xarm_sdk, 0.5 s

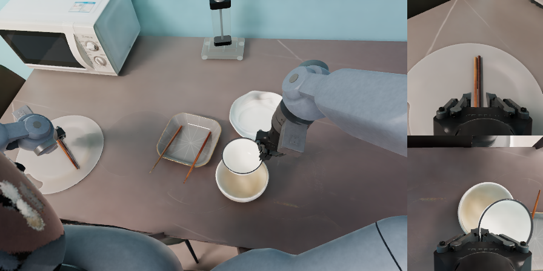R 374 -264 166, 5 23 -97, 19 95 24, 3. L 493 445 55, 40 40 -82, 71 -71 0, 27. Camera 9 -211 858, 53 13 -84, 7 -99 -11
right.set_servo_cartesian([373.7, -264.4, 166.1, 166.1, 0.3, 168.9])
right.set_gripper_position(23)
left.set_servo_cartesian([493.5, 445.5, 54.8, -179.8, -34.8, 44.8])
left.set_gripper_position(225)

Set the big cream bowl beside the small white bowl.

right.set_servo_cartesian([359.0, -260.3, 161.4, 165.1, 0.4, 169.8])
right.set_gripper_position(0)
left.set_servo_cartesian([493.4, 445.5, 54.7, -179.8, -34.7, 44.8])
left.set_gripper_position(231)
